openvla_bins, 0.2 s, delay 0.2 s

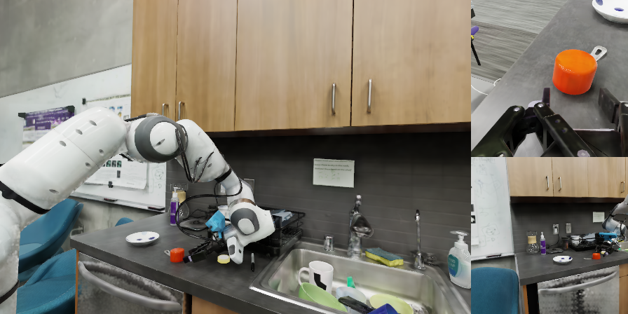R -174 367 857, -90 42 14, 15 -1 99, 55. Camera 517, 2 -100 0

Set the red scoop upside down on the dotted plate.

119 128 131 129 129 129 254
